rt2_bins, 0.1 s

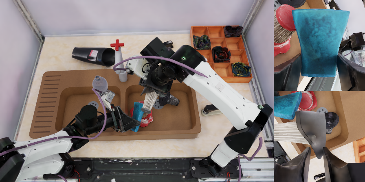R 232 -75 275, 28 32 -91, 93 -34 16, 24. L 165 22 138, 41 -89 -21, -48 -41 77, 60. Camera -167 -31 964, 49 4 -87, 0 -100 -5

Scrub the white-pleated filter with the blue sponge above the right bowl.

0 128 127 128 127 128 128 255 128 128 128 128 128 128 198
